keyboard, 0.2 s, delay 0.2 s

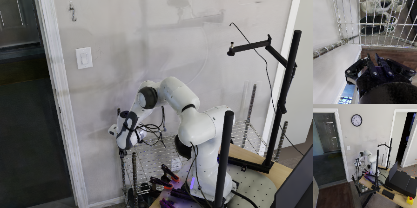R -211 1657 1653, -15 98 9, 31 14 -94, 24. Camera 1397, 0 61 79, 100 0 0

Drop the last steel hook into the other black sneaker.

> a1 f7
